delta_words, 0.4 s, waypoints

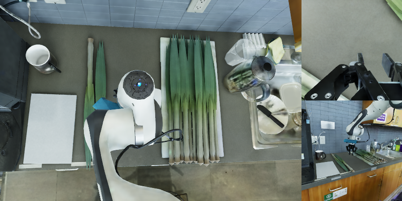R 23 785 118, -3 100 1, -66 -2 75, 36. Camera 998, 14 97 18, 99 -14 0

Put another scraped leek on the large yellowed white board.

R left 60 down 22 away 2 ccw 30 tipright 2 open 1
